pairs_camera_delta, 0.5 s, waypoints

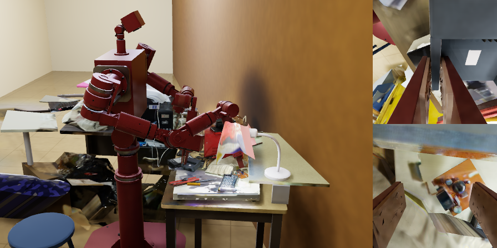R 250 178 1833, 31 89 33, -2 35 -94, 53. L -11 177 1875, -17 98 13, 92 20 -34, 6. Camera 890, 0 -94 -34

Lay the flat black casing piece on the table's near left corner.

R: position x=-1 y=+3 z=-1 rotation rx=-0.2 ry=+0.0 rz=-0.1 grip=-1 | L: position x=+4 y=+0 z=-18 rotation rx=-2.0 ry=+1.0 rz=-2.1 grip=-6
